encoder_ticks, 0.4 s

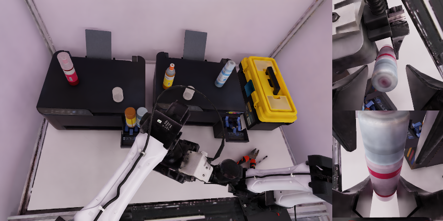R joints 65 90 25 61 -1 -3, 179 70 146, 42 91 -8, 91 -41 6, 36. L joints -43 88 88 -82 30 85, 170 69 220, -26 -46 -85, -77 63 -10, 61. Camera 36 211 821, 46 -22 -86, -20 -97 15
2784,3071,2327,2739,2039,2009,36,1554,3052,3047,1116,2394,3015,61

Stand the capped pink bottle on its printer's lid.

2783,3069,2330,2680,2038,2010,0,1557,3053,3080,1079,2385,3017,62
